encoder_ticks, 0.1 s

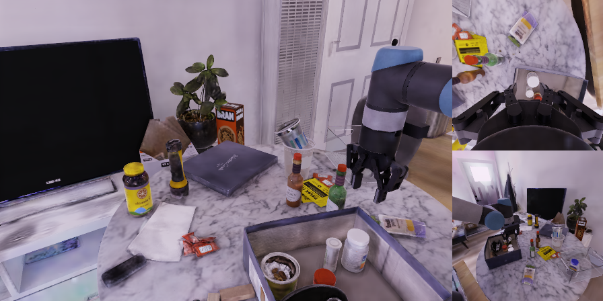R joints -197 -91 122 -122 -90 93, 449 7 206, 0 0 -100, -94 34 0, 54. Camera 265 604 582, 66 -60 -44, -69 -73 -3
-189,1017,3442,661,1028,3109,54

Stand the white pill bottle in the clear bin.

-171,1047,3477,597,1028,3127,54
